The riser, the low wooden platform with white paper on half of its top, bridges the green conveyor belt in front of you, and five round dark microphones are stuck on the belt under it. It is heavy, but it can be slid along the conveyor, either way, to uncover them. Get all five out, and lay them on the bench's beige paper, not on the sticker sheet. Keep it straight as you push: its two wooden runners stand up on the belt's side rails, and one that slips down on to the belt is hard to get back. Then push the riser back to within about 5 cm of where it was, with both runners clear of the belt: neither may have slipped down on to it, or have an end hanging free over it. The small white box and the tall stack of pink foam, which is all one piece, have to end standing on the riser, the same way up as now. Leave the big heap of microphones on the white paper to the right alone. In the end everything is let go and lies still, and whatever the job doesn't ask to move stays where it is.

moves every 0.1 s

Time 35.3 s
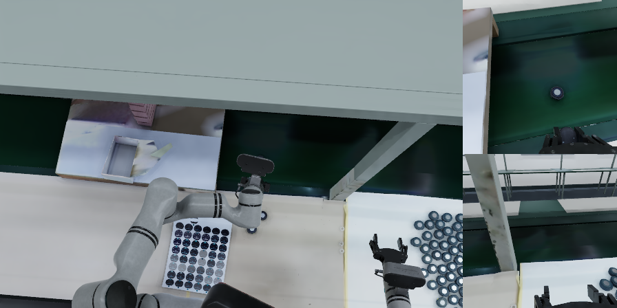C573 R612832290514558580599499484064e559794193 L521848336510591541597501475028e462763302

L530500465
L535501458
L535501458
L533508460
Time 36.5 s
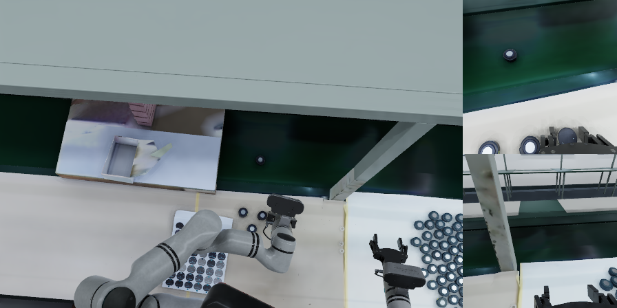C573 R612832290514558580599499484064e559794193 L540858312510591541597501474044e482765285

hold
hold
hold
hold
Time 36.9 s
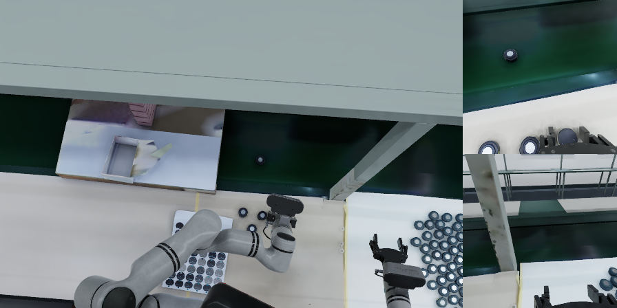C573 R612832290514558580599499484064e559794193 L540858313510591541597500475045e482765286

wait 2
L500489499
L500479497
L492478514503501499500
L486482530506502498500
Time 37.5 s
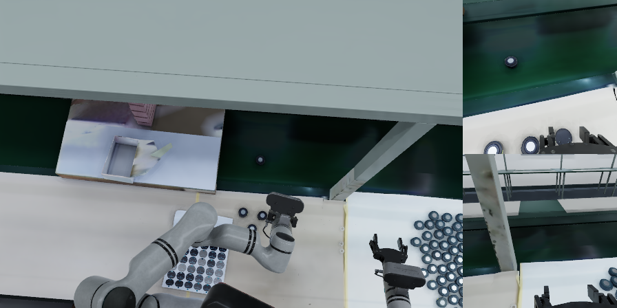C573 R612832290514558580599499484064e559794193 L539851314513590542596499473045e479763291

L477491546508501499500e475493526
L476497550509502498500e473495523
L476499551509502497500
L476500550509502497500
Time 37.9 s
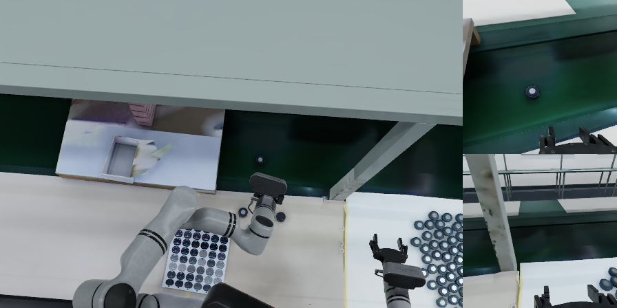C573 R612832290514558580599499484064e559794193 L530850333517583553595500469045e468761299

L478500547508502498500
L479500543508502498500
L484500532506502498500
L488501522504501499500
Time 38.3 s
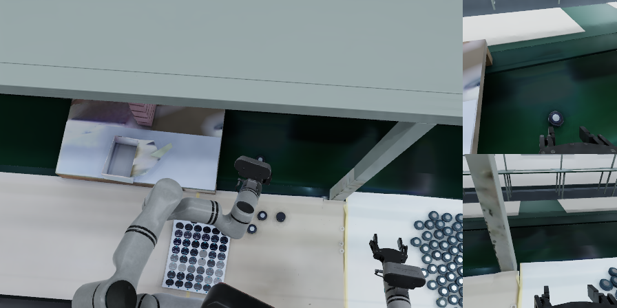C573 R612832290514558580599499484064e559794193 L523850348521577560594500467045e459762303

L495500511
L498500504
hold
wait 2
L502508507
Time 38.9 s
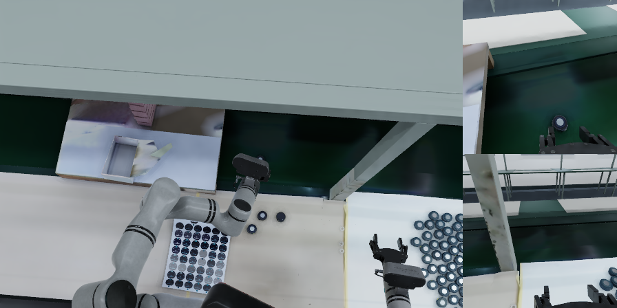C573 R612832290514558580599499484064e559794193 L522850351521577561594500467045e458762303

L504516513
L507520513
L509521511
L508516508
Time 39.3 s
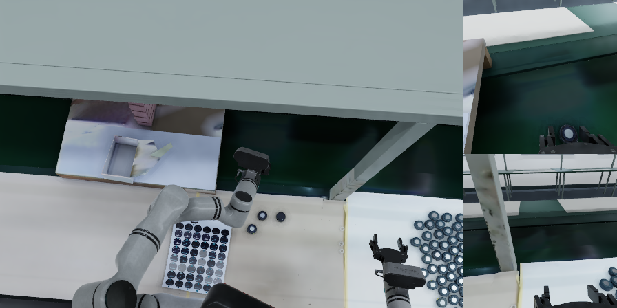C573 R612832290514558580599499484064e559794193 L523858358521576561595500468045e462765300

L507512504
L506506501500501500473
L505502499500501500473
L504500498500501500481
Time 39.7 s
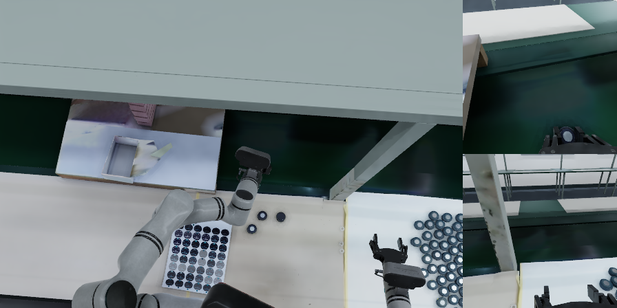C573 R612832290514558580599499484064e559794193 L524860359521576561595500467029e465767298

L502499498500501500490
L502499498500501500490
L501499500500500500490
L498493496
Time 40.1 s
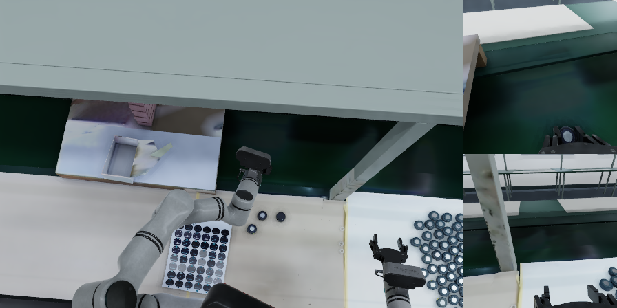C573 R612832290514558580599499484064e559794193 L524859358521577561594500467029e464766298

L497486489
L500478487
L501474489
L506477490
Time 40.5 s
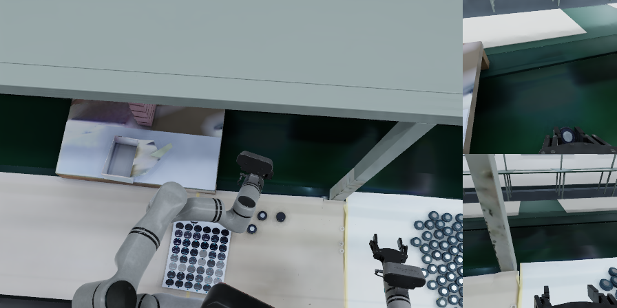C573 R612832290514558580599499484064e559794193 L525852352521577561594500466029e462763302

L506482492
L502491497e498500501
L501496499e497503500
hold
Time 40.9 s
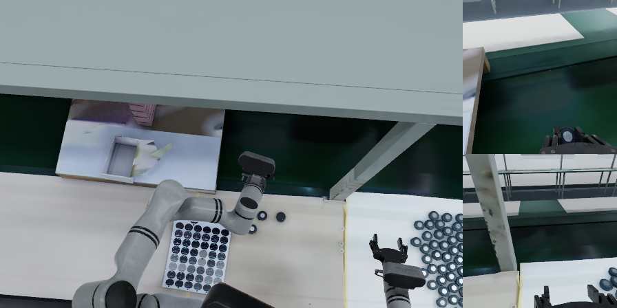C573 R612832290514558580599499484064e559794193 L526848351521576561595500467029e461762302

L501501498
L501501498
hold
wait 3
L507500491
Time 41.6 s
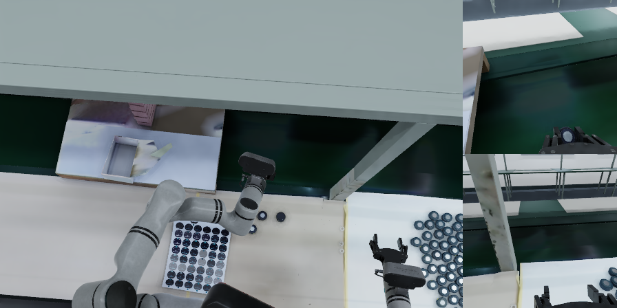C573 R612832290514558580599499484064e559794193 L526848350521576561594500467029e462762302

L513500482
L525499469
L530499463
L535500456
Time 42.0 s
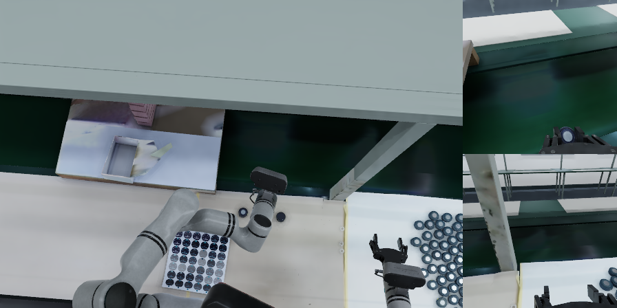C573 R612832290514558580599499484064e559794193 L535848338521577561595500467029e471764296

L534500455
L535499454
L535499454
L533507456
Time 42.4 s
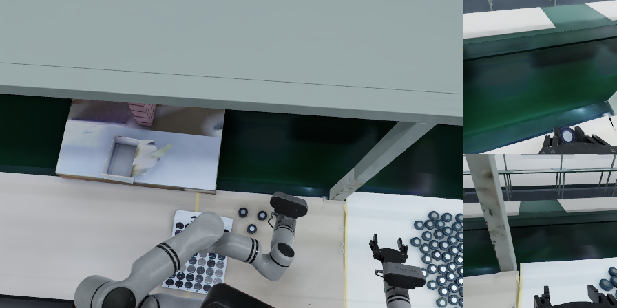C573 R612832290514558580599499484064e559794193 L547850321521577560594500467029e484763284

L529510460496505497490
L519500482498503497490e529465478
L509497496e516479486
L504495502
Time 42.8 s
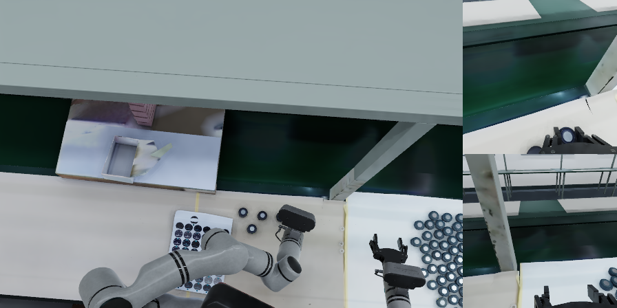C573 R612832290514558580599499484064e559794193 L553852313525578557593497463029e495752277

L502497502
L501498502
L501498502
L501498502
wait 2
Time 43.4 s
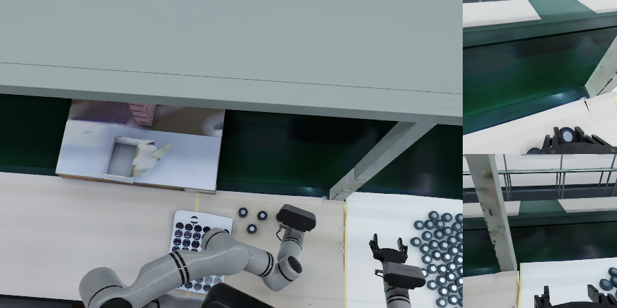C573 R612832290514558580599499484064e559794193 L553851313525578557593497464029e495752277

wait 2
L500502500501503500490
L501504500501507500490
L500508499502511501490
L501508500502514501490
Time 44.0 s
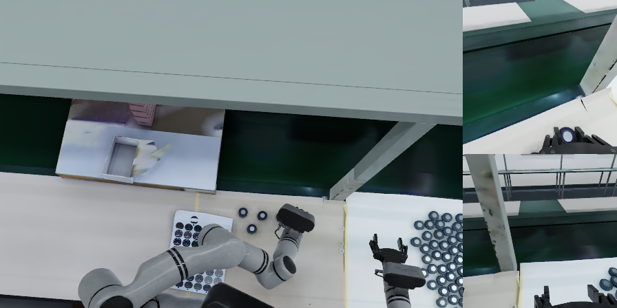C573 R612832290514558580599499484064e559794193 L554852313531577556588498453029e493753280

L500511499502511501490
L499513502501508501490
L499512499500504501490
L499509497
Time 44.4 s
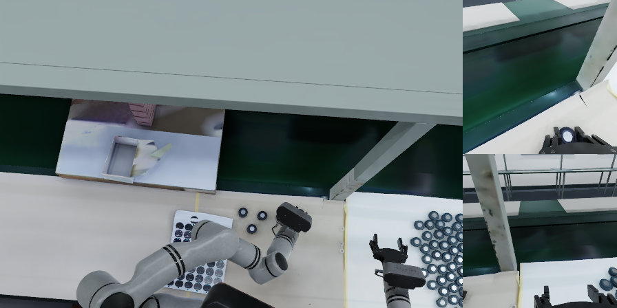C573 R612832290514558580599499484064e559794193 L554856314536576554584499446029e489757283

L500505497500501501518e491515501
L499504497500502501518e489516503
L496504499500500500514
L498503497
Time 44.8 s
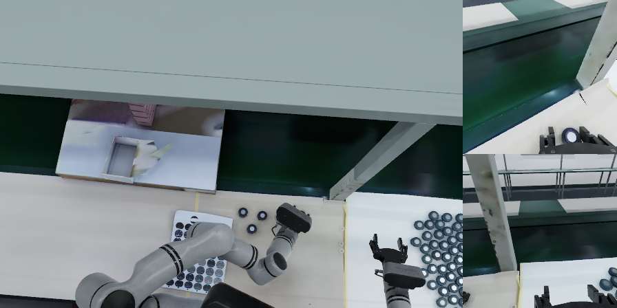C573 R612832290514558580599499484064e559794193 L554857314536576554584500445045e486761284

L500501497
L500502497
L500501498
hold
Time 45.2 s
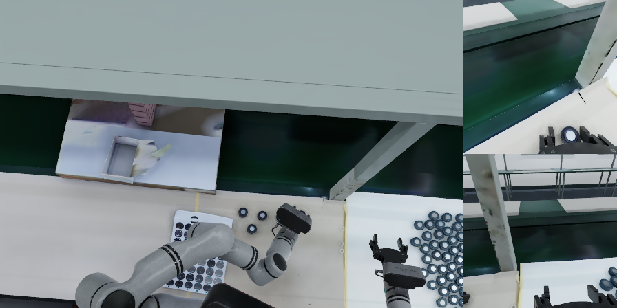C573 R612832290514558580599499484064e559794193 L554857313536576554584499445045e486761284

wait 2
L498488498
L496476496
L481468511499496501500
L465468523497493501500e469489538
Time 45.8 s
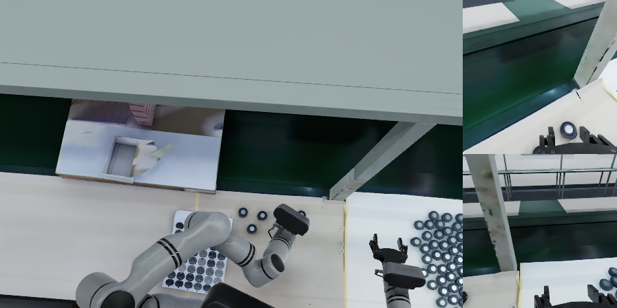C573 R612832290514558580599499484064e559794193 L549849312534578552584499446045e483755291

L454471532496490501496e457494541
L448477535495489502500
L447478533495490503494
L448477532495490503500e455486527
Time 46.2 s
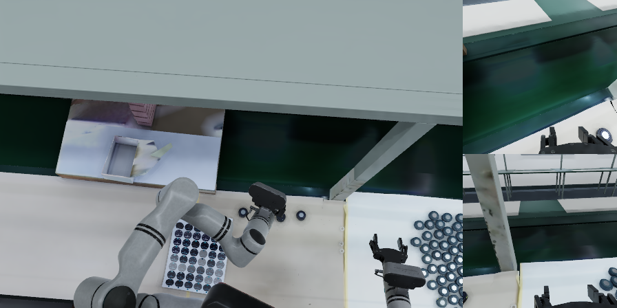C573 R612832290514558580599499484064e559794193 L530839323526583549590498457040e467750305

L448477532495490503495e452488522
L446479531495490502500
L446479530495490502500
L447478530495490503500
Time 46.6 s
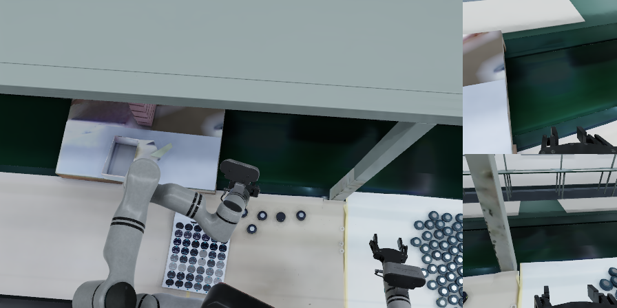C573 R612832290514558580599499484064e559794193 L510831333517588545595498469037e448744312

L448477530494490502495
L448477529494490502495e455481502
L446478529495490502494e456484498
L446480526495490502500
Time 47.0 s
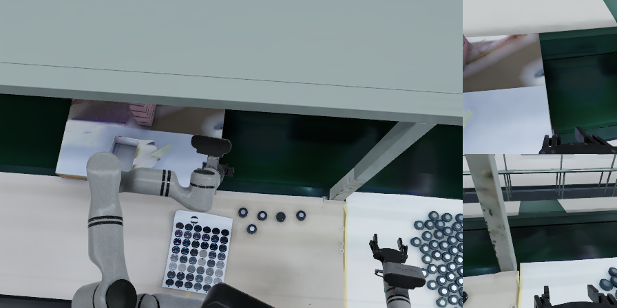C573 R612832290514558580599499484064e559794193 L490822344509592539598499481030e431736313

L444482525496490502495
L444483523497491502500
L441487520499491502494
L440489518500491501495e459492483
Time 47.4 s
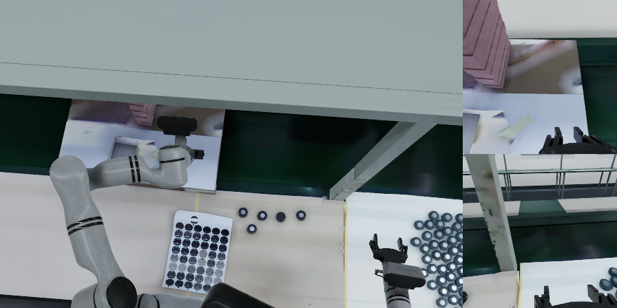C573 R612832290514558580599499484064e559794193 L468816352503593537600500493024e416729308

L439494514501493501493e458495479
L436498511501493501495
L436499509502493501494
L437498509503493500500
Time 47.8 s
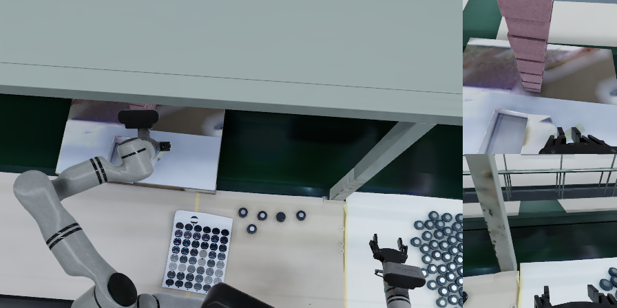C573 R612832290514558580599499484064e559794193 L444815357499592539600500501017e401726299

L437499507503494501493
L437499507503494501495e472494471
L438499508503494501494e475496471
L435501507503493501500
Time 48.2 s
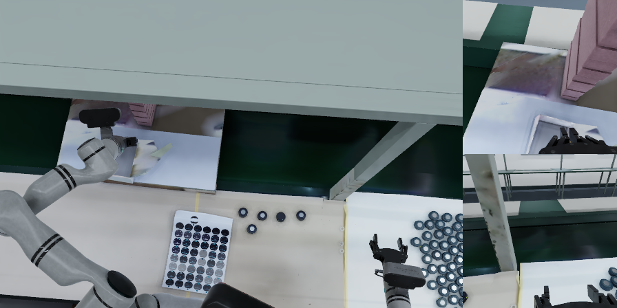C573 R612832290514558580599499484064e559794193 L421815360496590543600501508009e391723289

L436502507503493501500
L438502509504493500500
L440506513505493501500
L442511516506493502500
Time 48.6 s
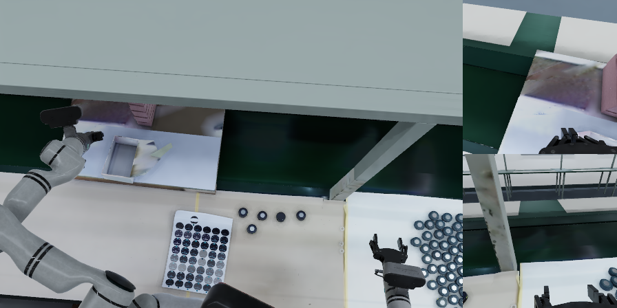C573 R612832290514558580599499484064e559794193 L396816365491587548598501517007e386724281

L448519520508493502493e492529493
L451524522509493502493e495537495
L456530524509493502500
L459531526510493502500
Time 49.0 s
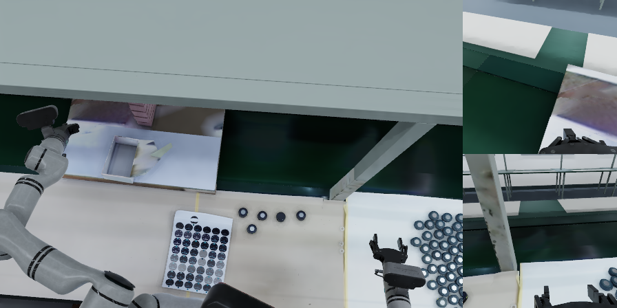C573 R612832290514558580599499484064e559794193 L375825375482580558596502529000e385737281

L465533528511495503500
L467533530511495503500
L482536523507497501500
L497536519504498499500
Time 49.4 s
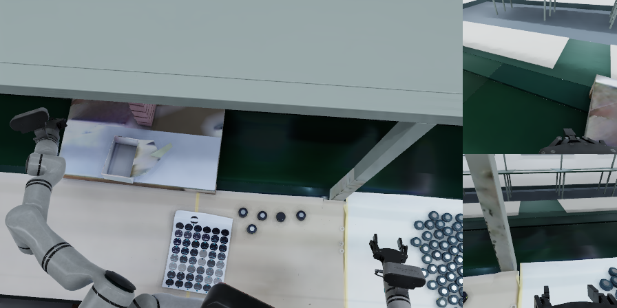C573 R612832290514558580599499484064e559794193 L361839384474571565594503534000e392753285

L507531514502499498500
L510526511501499497500
L508514506
L509507503501498496500
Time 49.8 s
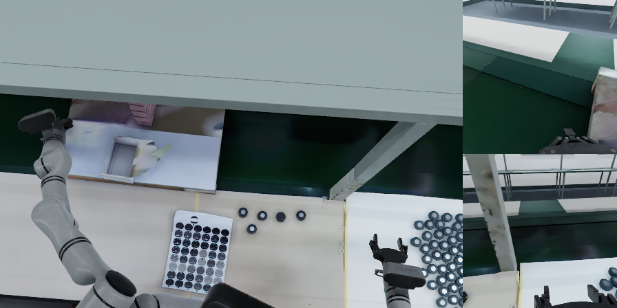C573 R612832290514558580599499484064e559794193 L363847387475571565594501535000e402763291

L504500502
L501498502
hold
L498498501
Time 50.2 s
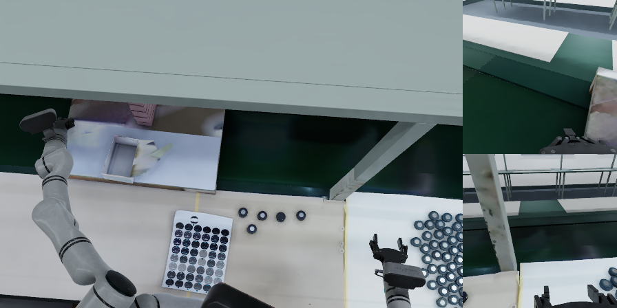C573 R612832290514558580599499484064e559794193 L364847388475571566594500535000e402763291

hold
hold
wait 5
L506500499499502500500
L513500499499503500500
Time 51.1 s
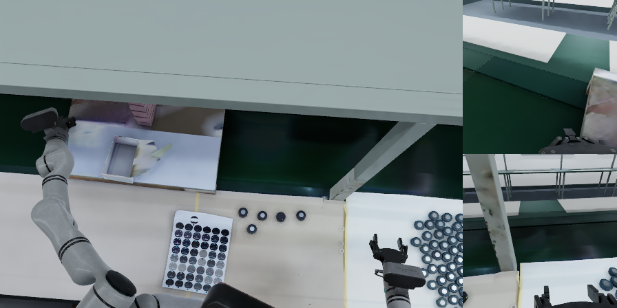C573 R612832290514558580599499484064e559794193 L366846388476571566594500534000e402762291

L511501497498503501500
L510502496498503501500
L515503496498503499500
L518504496498504499500
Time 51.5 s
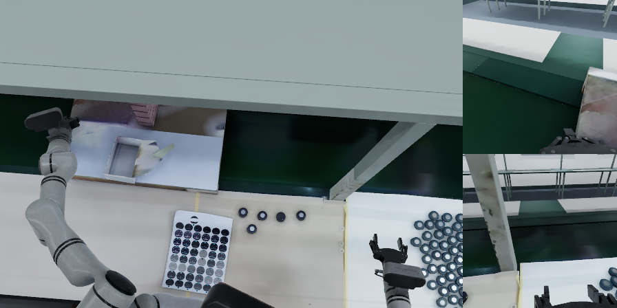C573 R612832290514558580599499484064e559794193 L369845388478572566595501531000e398759289

L521505496497505499500
L522505495497505499500
L525506495497505498500
L525506494496505499500
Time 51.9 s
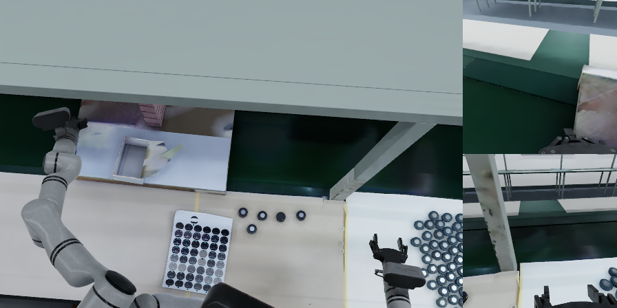C573 R612832290514558580599499484064e559794193 L376845387482573565597502524000e396757289

L525506494496505499500
L525505494496506499500
L525505494497505498500
L525505494497504498500
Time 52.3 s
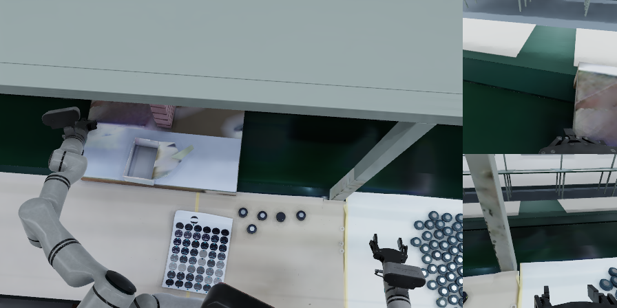C573 R612832290514558580599499484064e559794193 L385845386487576564598502518000e395755289

L524506494497504499500
L524506494496505499500
L526506494496505499500
L529505495497505498500e501504499
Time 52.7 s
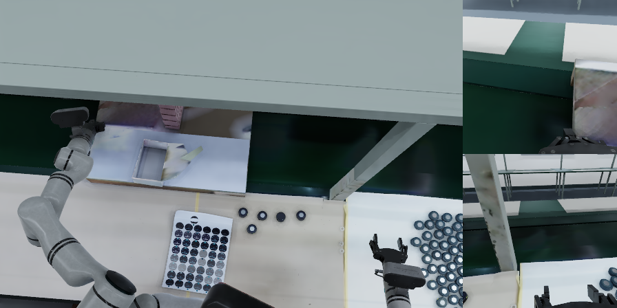C573 R612832290514558580599499484064e559794193 L391846385490578562599503512000e395754289

L529504495497506498500e501505499
L528505495497506498500
L527505495497505498500
L528503496497505498500
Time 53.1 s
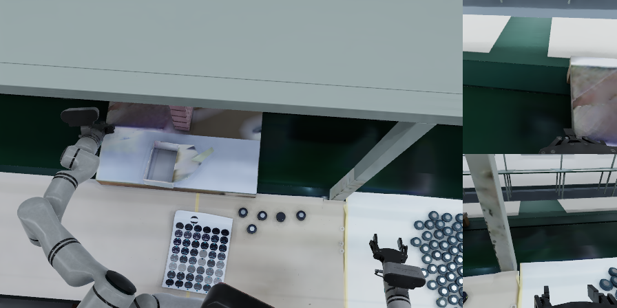C573 R612832290514558580599499484064e559794193 L399846384495580559600503505000e396754289

L529503497498505498500
L528502497498505498500
L528502497498505498500
L529501497497506498500
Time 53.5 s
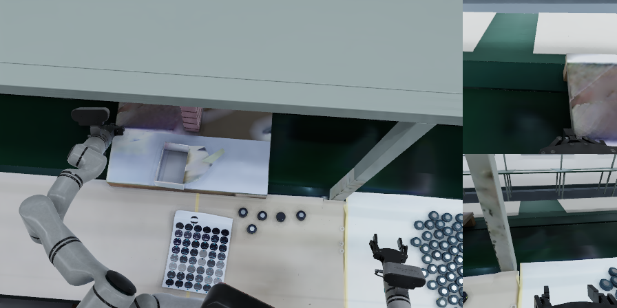C573 R612832290514558580599499484064e559794193 L407847382498582557600503499000e396754291

L529501498497506498500
L529500498498505498500
L523500499499504498500
L518501499499503498500
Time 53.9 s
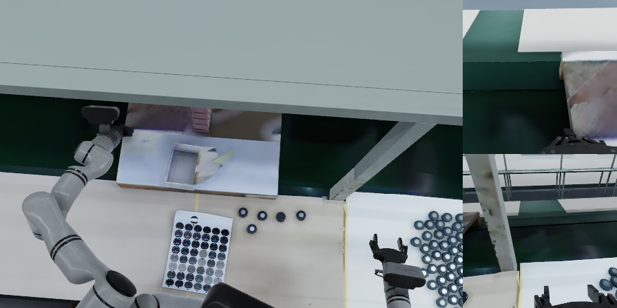C573 R612832290514558580599499484064e559794193 L414847382502584554600502493000e398753292

L501500500
L490500501
L479486499500499498514
L470473497500498499507
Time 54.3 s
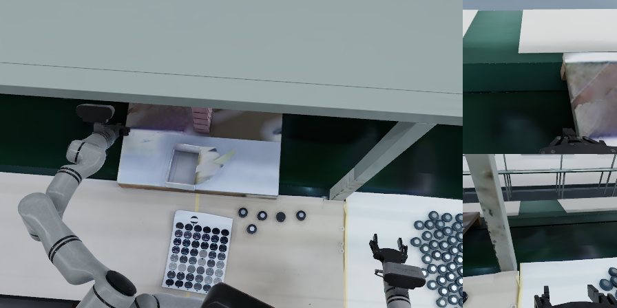C573 R612832290514558580599499484064e559794193 L411843382505584554600500491005e395751291

L473465492501499500531e478479483
L481465485500499500525e478478480
L486475485499499501532
L487482489500499501517
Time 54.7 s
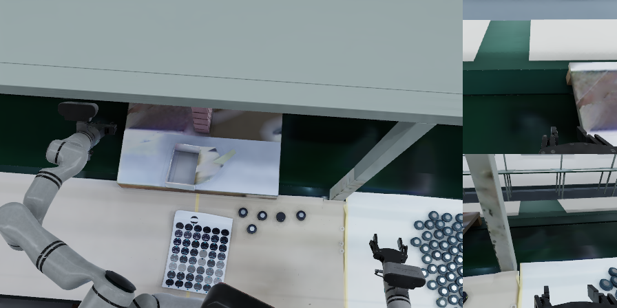C573 R612832290514558580599499484064e559794193 L405831377505584554600500492040e389743285

L494491494500500500509
L495497498
L498500499
L499501499
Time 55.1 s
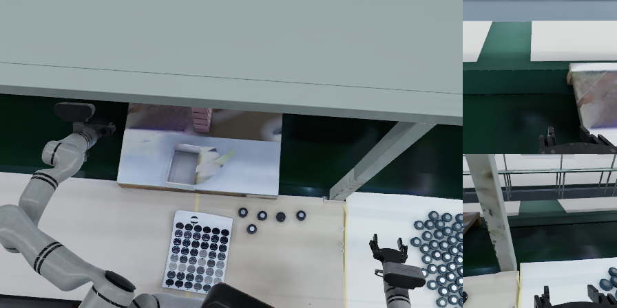C573 R612832290514558580599499484064e559794193 L403830376505584554600500492045e387742284

L499501500
hold
hold
hold
hold
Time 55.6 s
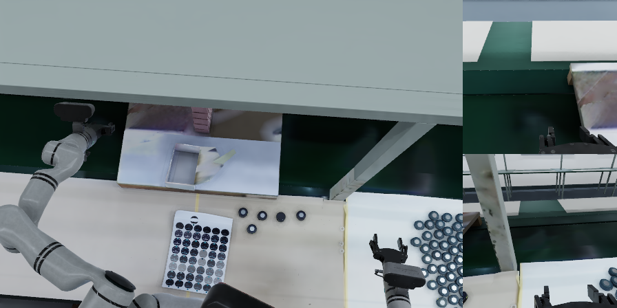C573 R612832290514558580599499484064e559794193 L403830376504584554600500492045e387742284

hold
hold
hold
hold
